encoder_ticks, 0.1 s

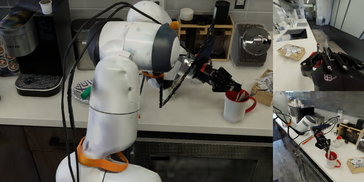R joints -10 21 -5 -112 -77 104 -48, 522 -376 167, -22 -93 -29, -97 23 0, 13. Camera -465 -130 901, 78 10 -62, 11 -99 -2
1938,2292,1995,776,1173,3229,1499,13

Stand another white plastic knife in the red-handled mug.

1942,2340,1993,797,1159,3227,1532,0
